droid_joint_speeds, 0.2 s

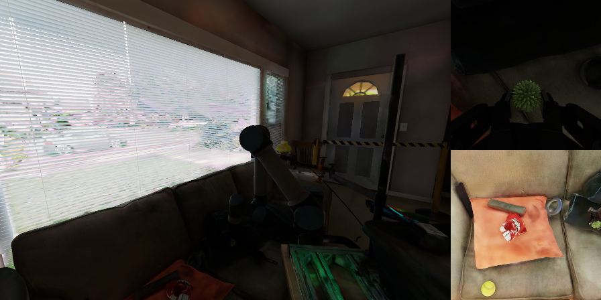R joints -166 -51 142 -187 -94 49, 351 210 190, 14 -4 -99, -57 -82 -5, 33. Camera -258 950 905, 65 -74 -17, -75 -66 -1

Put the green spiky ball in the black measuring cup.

[-0.84, 0.64, 0.32, -0.79, 0.11, -0.30, 1.00]
